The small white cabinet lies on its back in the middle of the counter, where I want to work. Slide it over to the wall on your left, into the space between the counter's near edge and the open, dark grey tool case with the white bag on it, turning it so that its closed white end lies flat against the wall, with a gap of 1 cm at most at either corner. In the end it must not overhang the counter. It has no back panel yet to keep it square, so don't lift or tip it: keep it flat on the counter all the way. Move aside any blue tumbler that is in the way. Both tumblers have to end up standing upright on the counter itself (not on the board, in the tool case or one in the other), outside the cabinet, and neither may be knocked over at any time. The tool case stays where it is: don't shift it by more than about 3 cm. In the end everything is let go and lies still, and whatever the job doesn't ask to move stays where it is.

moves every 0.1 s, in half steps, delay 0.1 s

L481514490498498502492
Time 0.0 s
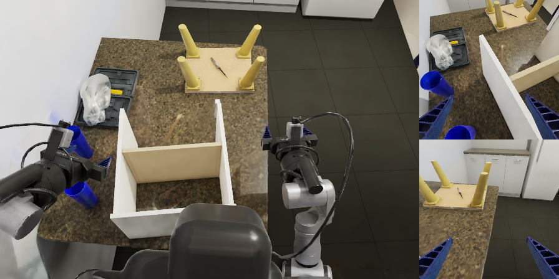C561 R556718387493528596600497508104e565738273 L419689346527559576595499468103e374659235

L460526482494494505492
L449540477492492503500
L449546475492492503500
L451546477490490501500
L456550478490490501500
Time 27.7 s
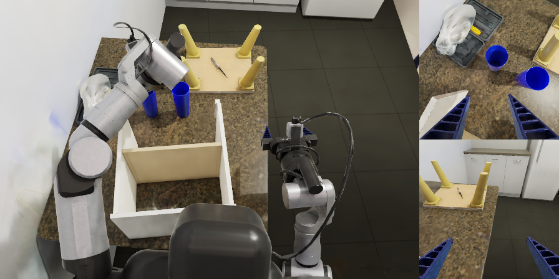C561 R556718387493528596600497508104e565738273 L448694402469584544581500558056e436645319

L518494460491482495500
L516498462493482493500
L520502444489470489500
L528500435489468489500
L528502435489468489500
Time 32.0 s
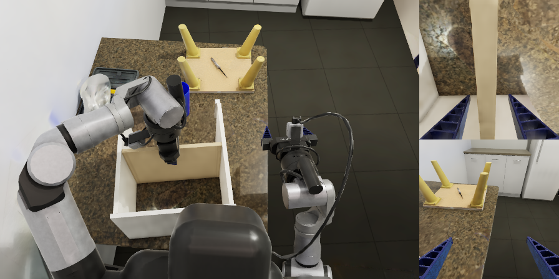C561 R556718387493528596600497508103e565738273 L469719357500600501490499600056e419639313

L498512500
L498512500
L500512498
L500508498
L498504500
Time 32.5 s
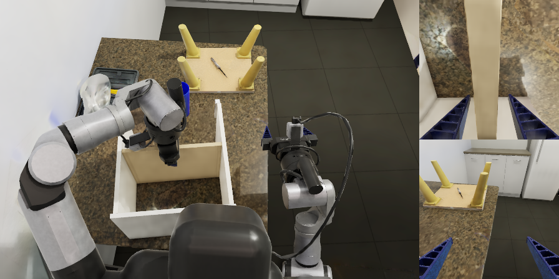C561 R556718387493528596600497508103e565738273 L469722357500600501490499600056e419640313

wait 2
L500502500500500500494
L500502500500500500494
L500502500500500500487
L500500500500500500487
L500500500500500500487
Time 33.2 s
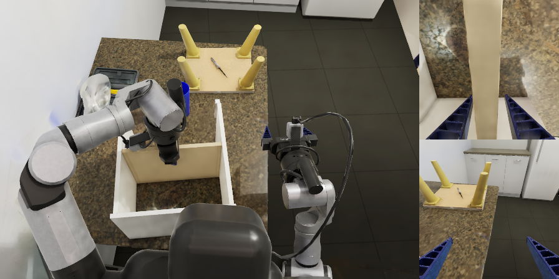C561 R556718387493528596600497508103e565738273 L469722357500600501490499600040e419640313

L500500500500500500487
L500500500500500500487
L500500500500500500487
L500500500500500500487
L500500500500500500488
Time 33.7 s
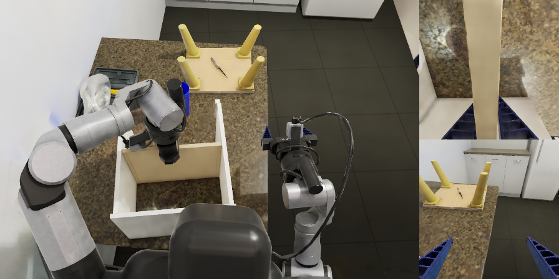C561 R556718387493528596600497508103e565738273 L469722357500600501490499600016e419640313

L500500500500500500490
L500500502500500500492
L500500502500500500495
L500500502500500500495
L500500498500508500504
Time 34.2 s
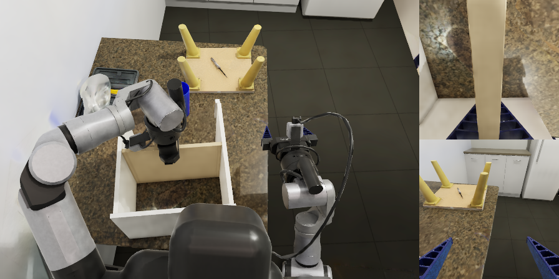C561 R556718387493528596600497508103e565738273 L469722357500600500490500600013e419640313

L499498494500518502500
L497498490500524502500
L499496488498528500500
L498496484498534500500
L501494486500536500504
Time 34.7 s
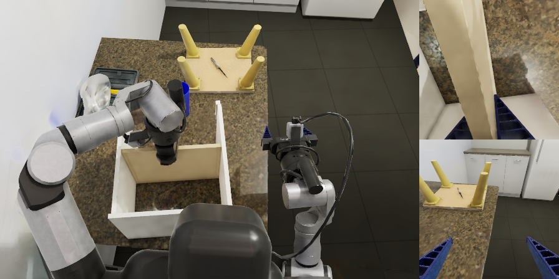C561 R556718387493528596600497508103e565738273 L469722356499600500513500599017e418640313

L501494486500538500500
L501492486500538498504
L501492488500538498500
L501492490500538500500
L503492492500540500500
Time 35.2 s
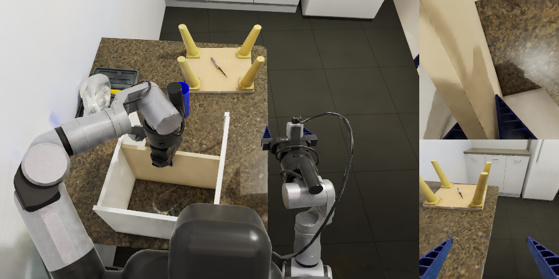C561 R556718387493528596600497508103e565738273 L468722353499600500546500589019e416641313

L501492492500540498500
L501494494500538498504
L501494494500538500500
L501494494500538500500
L501494494500538498500
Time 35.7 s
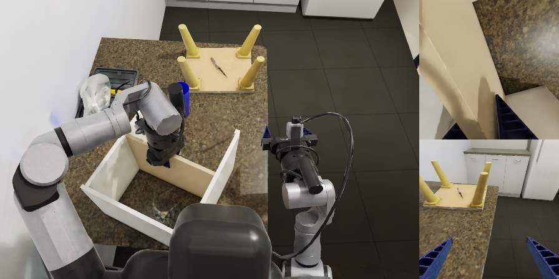C561 R556718387493528596600497508103e565738273 L467721351499600500574501567021e416642314

L502494496500540498500
L500492496502540500500
L500492496502538500504
L500492496500538498500
L498492498500538498500
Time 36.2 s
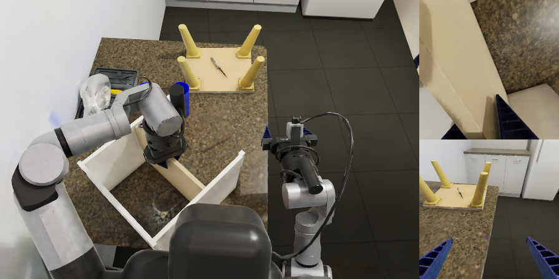C561 R556718387493528596600497508103e565738273 L466721350500600500593500537022e415643314

L496492498500538498500
L494492499502538500500
L494492499502538500500
L494492499500538498500
L492492501500538498500
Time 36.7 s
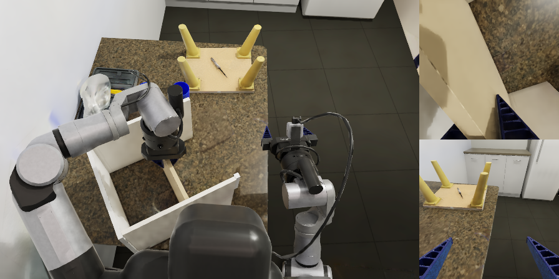C561 R556718387493528596600497508103e565738273 L464721350500600500600500502022e413644314

L486492501502538500500
L482492502502538500500
L470492501500538498500
L462492502500538498500
L446494503502526500500
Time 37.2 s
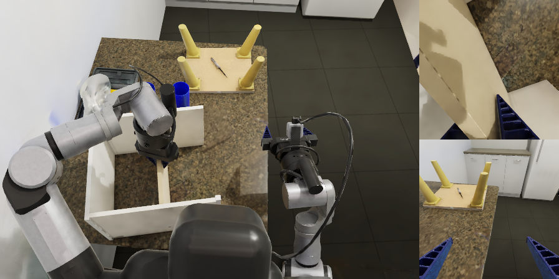C561 R556718387493528596600497508103e565738273 L457720350500600500594500467022e409646312

L436494504502516500500
L456494502500508500500
L456496502500494500500
L444496504500488498500
L450496503500490500504
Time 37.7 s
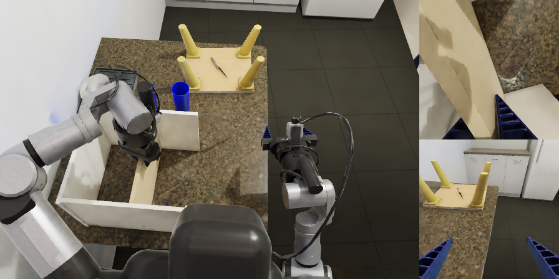C561 R556718387493528596600497508103e565738273 L443719351501600500593499464019e400646308

L452498503500480502500
L442498502500470500504
L422500502498466502500
L422500502498466502504
L454500501500480500504
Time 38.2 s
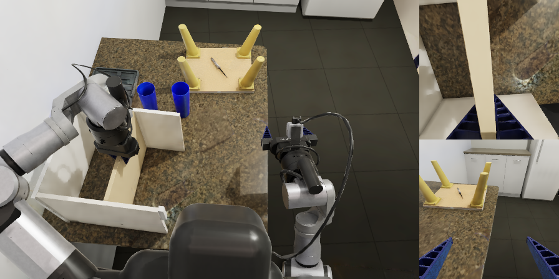C561 R556718387493528596600497508103e565738273 L428719352500600501599500488013e393647302

L452500501500490500504
L448502501498494500500
L452502501498494502500
L462502498
L462502498
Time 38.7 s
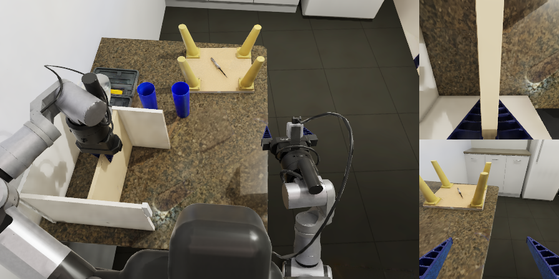C561 R556718387493528596600497508103e565738273 L419719353501600501600499492012e389648299

L458502498
L468502499
L474502499
L476502498
L478502498
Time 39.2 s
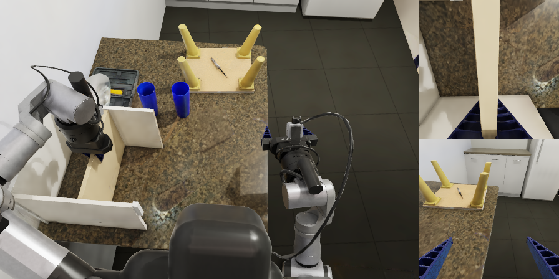C561 R556718387493528596600497508103e565738273 L412719354501600501600499492012e388648297

L484502498
L484502498
L484502498e499492494
L482502498e499490494
L484502498
